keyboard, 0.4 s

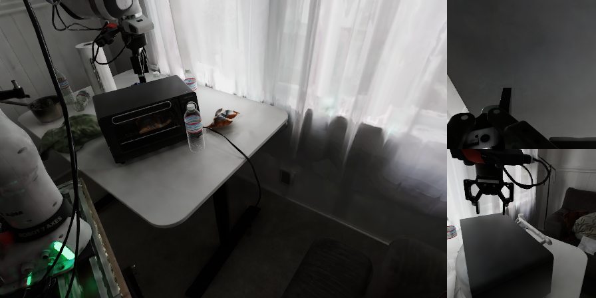R -318 360 913, -2 100 5, -9 -5 99, 78. Camera 627, -4 62 78, 100 7 0

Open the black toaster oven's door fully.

> d37 f3 s27 q5 l3
